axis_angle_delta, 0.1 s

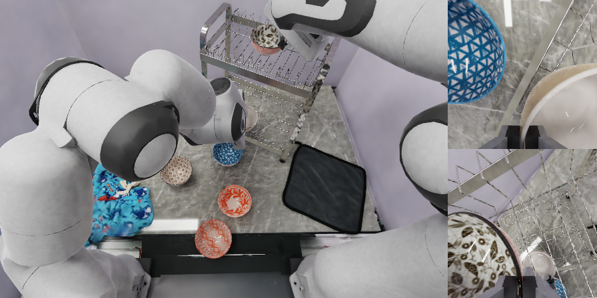R 601 -179 403, 23 21 -95, -69 -65 -31, 4. L 497 -80 118, 16 -33 -93, 98 -2 18, 4. Camera -36 6 856, 51 -2 -86, 0 -100 2

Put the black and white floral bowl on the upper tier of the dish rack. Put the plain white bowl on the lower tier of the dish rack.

right position: -0.4 0.0 0.1; rotation: -0.55 0.03 -0.83 0.2; gripper: 0.0
left position: 0.9 -0.7 -0.3; rotation: 0.56 0.78 0.28 1.6; gripper: 0.0
